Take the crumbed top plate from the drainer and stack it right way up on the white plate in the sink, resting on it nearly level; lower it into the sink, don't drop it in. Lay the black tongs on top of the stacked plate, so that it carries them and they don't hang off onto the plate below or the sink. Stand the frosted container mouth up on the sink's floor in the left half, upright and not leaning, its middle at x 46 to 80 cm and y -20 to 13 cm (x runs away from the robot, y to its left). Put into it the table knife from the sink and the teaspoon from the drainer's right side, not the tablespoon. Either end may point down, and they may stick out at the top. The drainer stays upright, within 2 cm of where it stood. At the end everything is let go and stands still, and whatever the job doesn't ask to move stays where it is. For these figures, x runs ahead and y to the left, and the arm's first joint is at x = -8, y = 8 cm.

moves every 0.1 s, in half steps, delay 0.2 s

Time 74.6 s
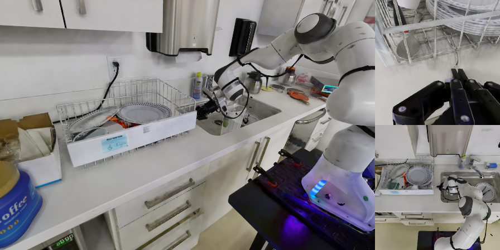C530 R516624481421556476471499596006e625506436

R602444496498492494494
R579446490498490496494
R557454481498492496494
R536468473498492496494
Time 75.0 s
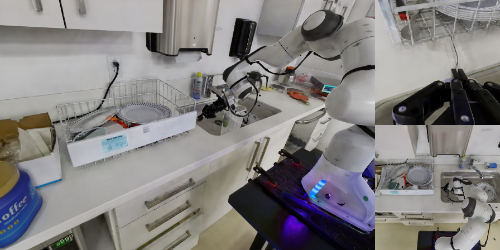C530 R529622485421556477472500596006e630502435

R523480466498492494494
R519484466496492496494
R518484470498492496494
R518484476498494496494
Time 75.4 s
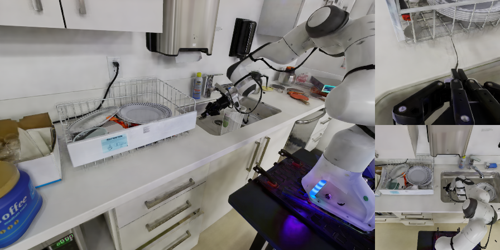C530 R532619486421556477471499596005e632499433

R515486487
R511490493
R506496498
hold
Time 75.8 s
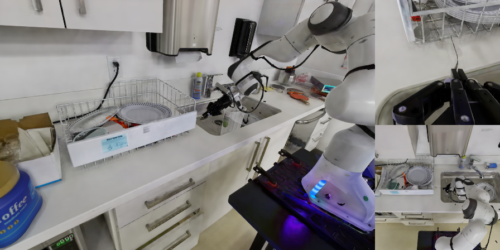C530 R534618482422557474468500595005e633496432

R496504502
R496504502
R494504504
R494504504
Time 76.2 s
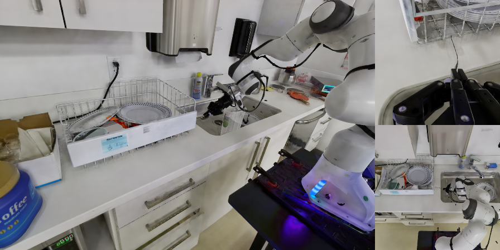C530 R535617482423558473468501595005e633495431

R494504504
R494504504
R494504504
R494504504
R494504504
R494502504
R496502506
R496500506
R496500504
hold
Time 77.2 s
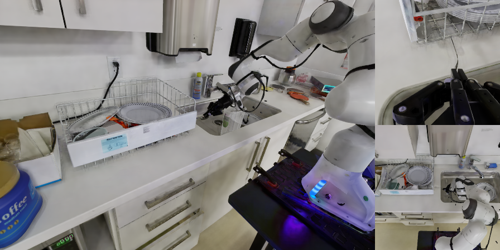C530 R535617482423557473468501595005e633496431

hold
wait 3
R515488511510486497494
R530474522520474494494
R541462531527464492494
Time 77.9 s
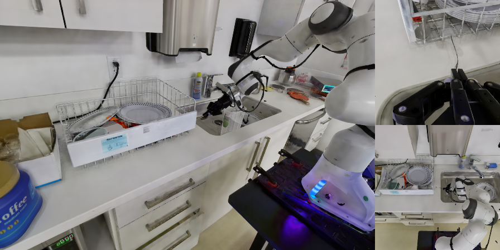C530 R534617482423558473468501595005e633496431

R549452534531460491494
R553446532535456489494
R553444530535454489494
R552444528535454489494
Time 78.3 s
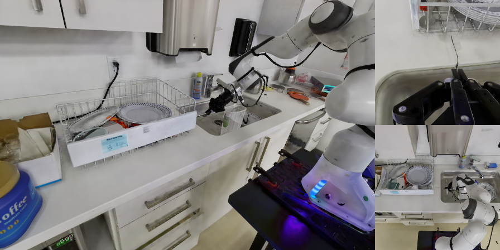C530 R539614487430564469453491588005e633495431

R552446528535454489494
R552448526535454489494
R554448526535452489494
R554450526535452489494
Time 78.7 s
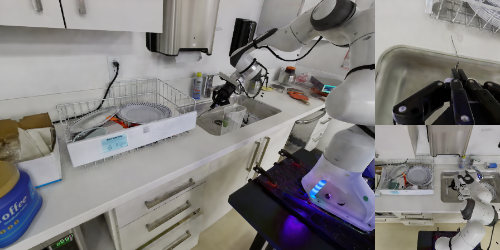C530 R546607493441573466434480572005e631491428

R552450528535452491494
R552454528535452491494
R552454526535452491494
R552458526533452489494
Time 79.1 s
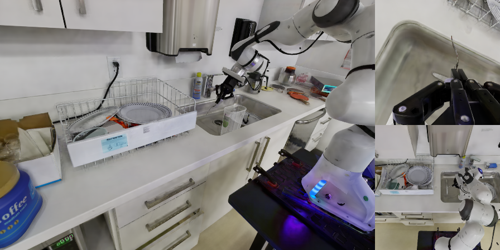C530 R553602498452582468419472551005e630488425

R552458526533452489494
R550460526533452489494
R550460526533452489494
R550462524535452489494
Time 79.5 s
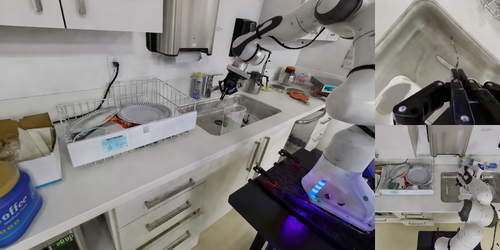C530 R560597504463589474408470527005e630485423

R550464526535452489494
R548468528537452491494
R548472528537452491494
R548476526537452491494
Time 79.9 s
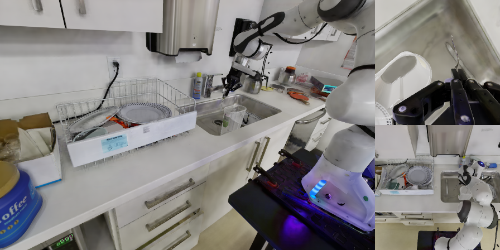C530 R567593509473595481404473500005e630482420

R550480524537452489495
R552480522539452489494
R552478520539452489494
R554476518539452491494
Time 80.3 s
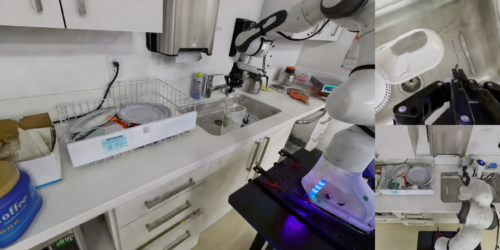C530 R573590516481598493405480474005e630480418

R556476518537452489494
R555484516535456491494
R551494514531458491494
R543522507524470494494
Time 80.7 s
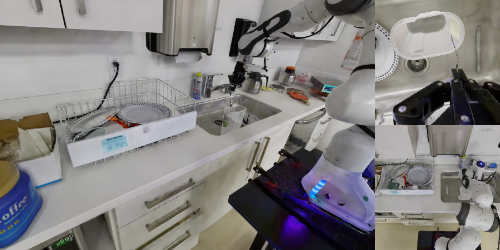C530 R579588521486599506413491451005e631478415

R536548503516480495494
R526570498510488497494
R516588499506492500494
R508574501506494500494
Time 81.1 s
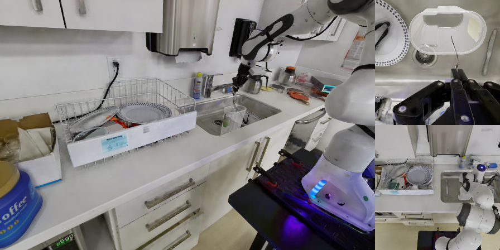C530 R585591524488598514420499440005e632477415

R502578502506494502495
R498580502506496502495
R498578500504496502495
R498586500
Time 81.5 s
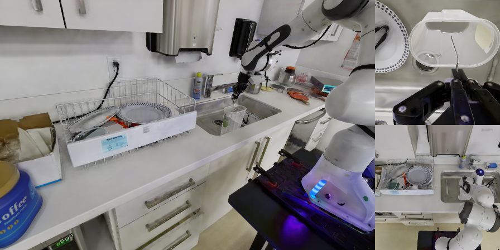C530 R587603524488598514421499439005e633481419

R498590502
R496584504506498502495
R496580506506498502495
R495572508
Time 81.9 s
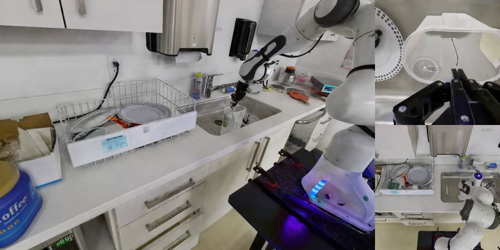C530 R587617523488598514421499438005e632487425

R495560512
R495550514
R495532514
R495524514
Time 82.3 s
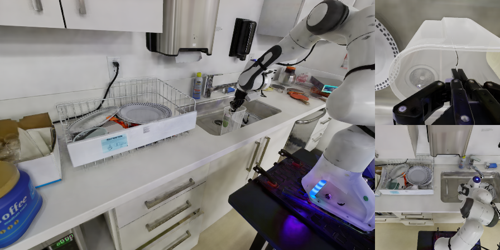C530 R588628522488598514422499437005e631492429

R495520514
R495518514
R495518512
R495520512
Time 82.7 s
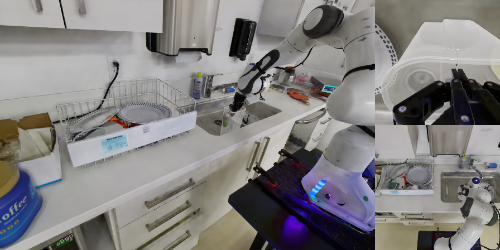C530 R587633522488598514422499437005e630496431

R495520512
R495518512
R495512512
R497506512
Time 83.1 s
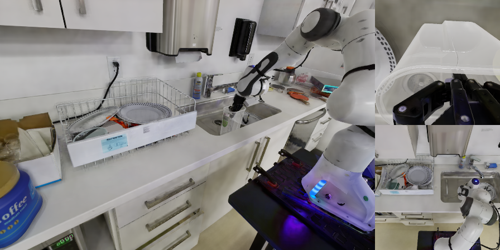C530 R587636522488598514422499437005e630497432

R497500512506502502514
R497496512506502502513
R497496510506500502511
R497496510
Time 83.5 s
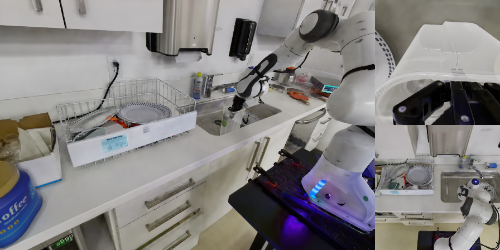C530 R587637522488598514422499438010e630499433

R498498506
hold
hold
hold
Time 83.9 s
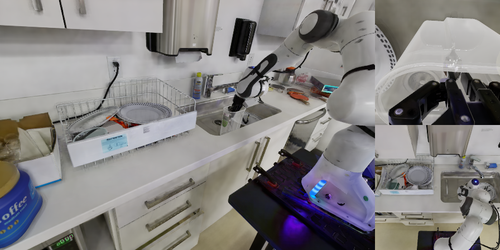C530 R587636524487598516422500438017e630499433

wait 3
R500454498
R500408498
R496368494
R495342484
